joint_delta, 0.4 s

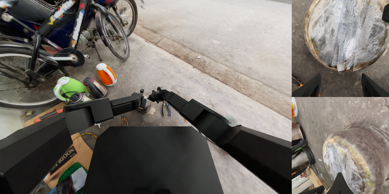R joints -28 9 49 -51 -96 -15 38, 561 8 117, 20 70 -68, -30 -62 -73, 0. L joints 35 -18 -80 77 60 45 -56, 493 80 122, 12 -2 -99, -25 -97 -1, 57. Torso joints 329. Base. Camera 217 24 752, 49 1 -87, 0 -100 -1

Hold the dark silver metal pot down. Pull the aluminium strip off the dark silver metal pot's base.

R504500503501504500499500 L495508501497502500500499 B500500500
